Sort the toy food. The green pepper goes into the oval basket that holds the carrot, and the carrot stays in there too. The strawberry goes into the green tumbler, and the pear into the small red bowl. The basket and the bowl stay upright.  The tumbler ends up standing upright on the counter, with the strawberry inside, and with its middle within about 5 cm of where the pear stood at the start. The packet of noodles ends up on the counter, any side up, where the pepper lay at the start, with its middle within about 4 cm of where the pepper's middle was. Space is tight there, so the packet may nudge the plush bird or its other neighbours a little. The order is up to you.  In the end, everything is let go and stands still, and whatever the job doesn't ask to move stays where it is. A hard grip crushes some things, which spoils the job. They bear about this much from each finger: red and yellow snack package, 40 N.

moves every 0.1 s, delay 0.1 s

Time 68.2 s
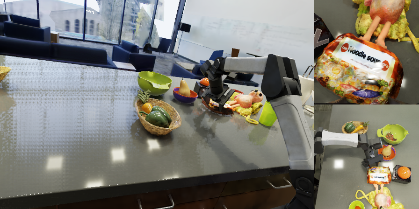C524 R594579456550572548569499428072

R501499500
R502499500
R504499500
R505498500
R506497499
R505495499
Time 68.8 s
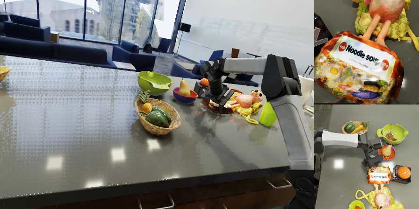C524 R594580456551572548569499428072

R504494499
R503494499
R503493499
R503493499
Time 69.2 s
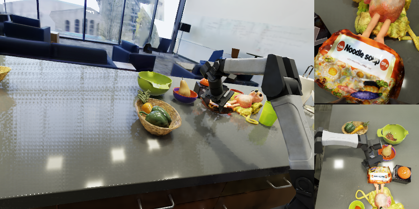C524 R594581456551572548569500428072

R503493499
R503494499
R502495499
R501496500
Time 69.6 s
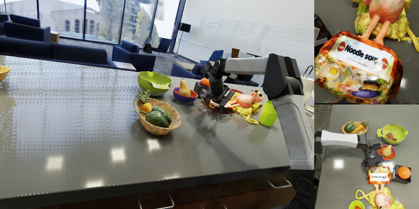C524 R594580455550572548570499428072

R501496500
R500496501
R500497501
R500497501
R500497501
R500497501
R500497501
R500497501
R500497501
R500498501
R500498501
R500498501
R497497498
R493497495
